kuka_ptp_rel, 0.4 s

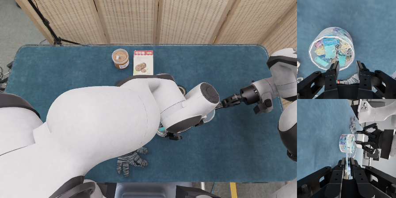R joints -18 34 -7 -111 42 82 66, 433 -268 115, -35 86 -36, -14 33 93, 10. L joints -24 14 -22 -133 12 126 -35, 310 -54 84, -17 28 -94, -91 -42 4, 36. Camera 154 1 858, 35 4 -94, 12 -99 0

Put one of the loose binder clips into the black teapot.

R: PTP_REL {A1 0.00, A2 -0.06, A3 0.04, A4 -0.07, A5 -0.09, A6 0.08, A7 0.01}
R: GRIP(0.0)
L: PTP_REL {A1 0.07, A2 -0.06, A3 0.12, A4 0.10, A5 -0.38, A6 -0.06, A7 0.60}
L: GRIP(35.7)
